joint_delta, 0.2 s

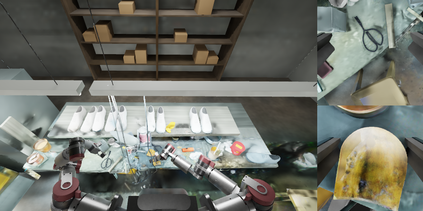R joints 161 -114 -132 -16 28 63 30, 416 38 11, 30 17 -94, 38 -93 -5, 69. L joints 32 48 -66 -123 -71 129 -29, 370 454 301, 27 -2 -96, -64 -75 -17, 82. Camera -71 21 1292, 68 -1 -73, 0 -100 1

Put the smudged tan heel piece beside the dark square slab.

R492519500463501520498487
